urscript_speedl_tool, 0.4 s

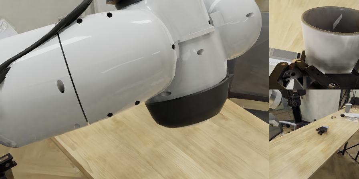R 12 645 943, -60 76 24, -41 -2 -91, 76. Camera 815, 0 60 80, 100 0 0

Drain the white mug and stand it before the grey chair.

speedl(in_tool([-0.013, 0.007, -0.014, 0.03, -0.68, 0.14]), a=5)
rq_move(145)
